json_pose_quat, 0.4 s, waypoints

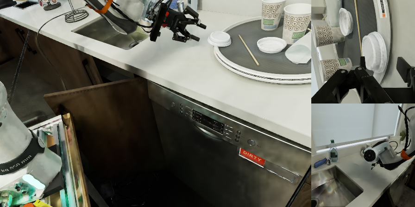R 702 178 829, 67 -57 -48, -36 31 -88, 51. Camera 274 -494 1207, 20 72 -67, 90 -41 -17
{"arm": {"position": [0.702, 0.178, 0.829], "rotation": [0.214, -0.359, 0.781, -0.464], "gripper": 0.051}}

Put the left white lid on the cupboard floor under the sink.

{"arm": {"position": [0.714, 0.176, 0.818], "rotation": [0.232, -0.348, 0.755, -0.505]}}
